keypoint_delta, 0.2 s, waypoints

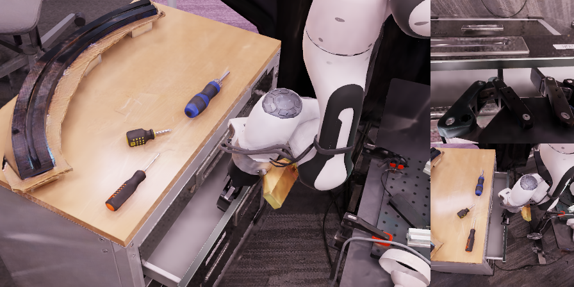R 28 960 750, -28 95 12, -48 -3 -88, 44. Camera 827, 0 72 69, 100 0 0

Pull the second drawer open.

R533514476533507481536510490
